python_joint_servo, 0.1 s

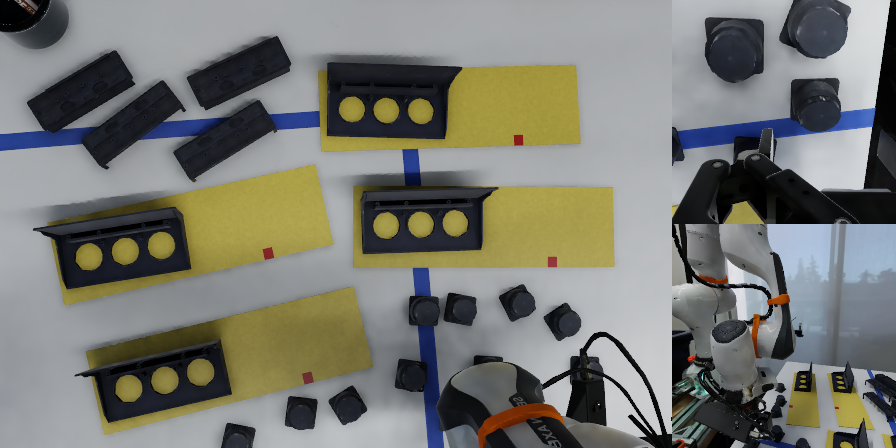R joints -8 12 -19 -167 55 162 -164, 210 -132 60, -4 24 -97, -99 13 7, 79. Camera 458 72 966, 5 -7 -100, -11 -99 6
arm.servo_j([-0.140, 0.212, -0.333, -2.907, 0.954, 2.833, -2.862])
arm.gripper.move(0.079)

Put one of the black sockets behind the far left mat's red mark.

arm.servo_j([-0.742, 0.336, 0.249, -2.898, 0.886, 3.074, -2.888])
arm.gripper.move(0.080)
